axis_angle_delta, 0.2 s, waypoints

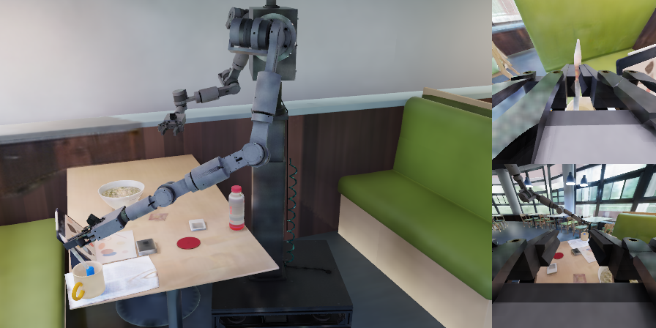R 492 -131 341, 9 99 -10, 100 -9 1, 44. L 722 608 197, 88 -7 -48, -9 -100 -1, 6. Base. Camera 225 1920 934, -4 -94 -34, -100 4 0

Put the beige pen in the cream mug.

right position: 0.0 0.0 0.0; rotation: 0.19 0.03 0.98 0.4; gripper: 4.5
left position: 0.1 0.0 -3.0; rotation: -0.78 -0.33 -0.54 0.4; gripper: 0.0
base: 0.0 0.0 0.0
